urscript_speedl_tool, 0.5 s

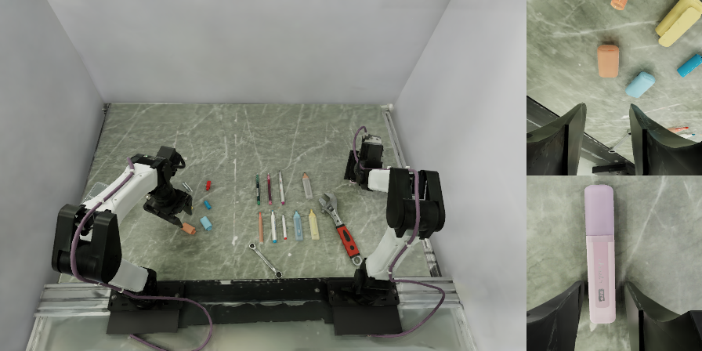R 360 949 594, 15 71 69, 98 0 -21, 40. L -210 883 386, 0 100 -2, 45 1 89, 41. Camera 968, 3 85 52, 100 -3 0

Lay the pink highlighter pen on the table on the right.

speedl(in_tool([0.000, 0.000, -0.001, -0.01, 0.00, 0.00]), a=5) # right
rq_move(255) # right
speedl(in_tool([0.000, 0.000, 0.000, 0.00, 0.00, 0.00]), a=5) # left
rq_move(134) # left
